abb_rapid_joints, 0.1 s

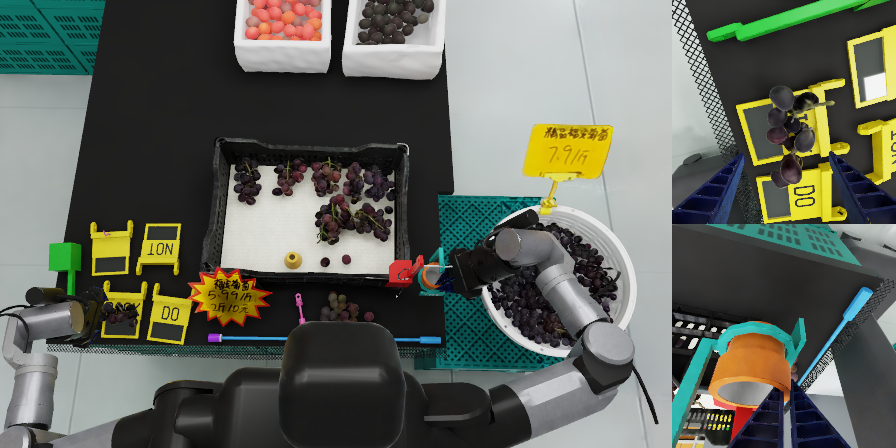R joints -43 -79 53 -89 -115 67 -7, 300 -283 157, -12 42 -90, -97 -26 1, 7. L joints 22 69 13 -91 71 63 21, 224 572 105, 17 10 -98, 97 -19 15, 78. Camera 79 -8 1394, 29 -1 -96, 1 -100 2
T_ROB_R: MoveAbsJ [-42.7,-79.0,53.1,-88.7,-114.7,67.4,-7.0], vmax, fine, tool0;
T_ROB_R: g_MoveTo 7.2;
T_ROB_L: MoveAbsJ [22.2,68.5,12.9,-91.1,70.8,62.7,20.8], vmax, fine, tool0;
T_ROB_L: g_MoveTo 77.8;

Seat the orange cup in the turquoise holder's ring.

T_ROB_R: MoveAbsJ [-42.5,-78.5,53.4,-88.3,-114.4,67.0,-7.2], vmax, fine, tool0;
T_ROB_R: g_MoveTo 0.0;
T_ROB_L: g_MoveTo 78.0;
